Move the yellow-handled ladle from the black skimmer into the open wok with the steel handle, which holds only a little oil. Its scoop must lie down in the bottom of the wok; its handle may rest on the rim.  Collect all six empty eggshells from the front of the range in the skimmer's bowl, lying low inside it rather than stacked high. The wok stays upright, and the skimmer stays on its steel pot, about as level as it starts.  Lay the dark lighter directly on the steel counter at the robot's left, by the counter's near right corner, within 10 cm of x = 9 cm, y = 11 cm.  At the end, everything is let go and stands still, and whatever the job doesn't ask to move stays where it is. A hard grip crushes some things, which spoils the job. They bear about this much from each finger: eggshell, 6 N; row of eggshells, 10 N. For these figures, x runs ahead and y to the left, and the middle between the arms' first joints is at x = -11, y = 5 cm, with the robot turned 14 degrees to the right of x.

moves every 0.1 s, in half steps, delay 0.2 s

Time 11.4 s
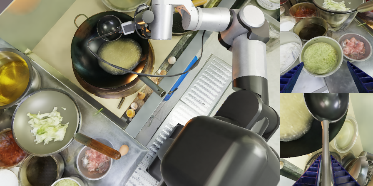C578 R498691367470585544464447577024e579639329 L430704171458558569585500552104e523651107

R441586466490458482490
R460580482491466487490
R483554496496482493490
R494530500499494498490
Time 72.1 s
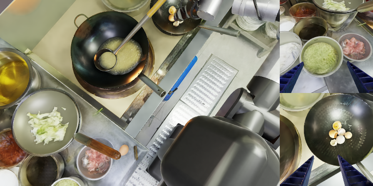C578 R549709388476587543591504542059e608617321 L430704171458558569585500552104e523651107

hold
hold
hold
hold
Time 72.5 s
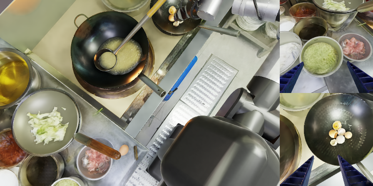C578 R549709388476587543591504542059e608617321 L430704171458558569585500552104e523651107

hold
hold
hold
hold
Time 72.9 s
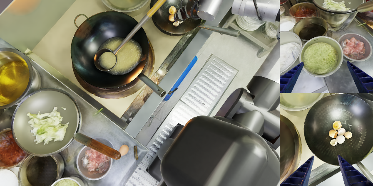C578 R549710388476587543591504542059e608617321 L430704171458558569585500552104e523651107

hold
hold
hold
hold
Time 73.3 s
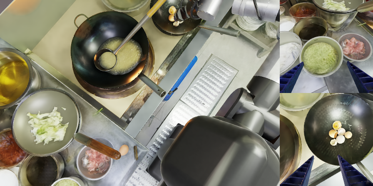C578 R549710388476587543591504542059e608617321 L430704171458558569585500552104e523651107

done
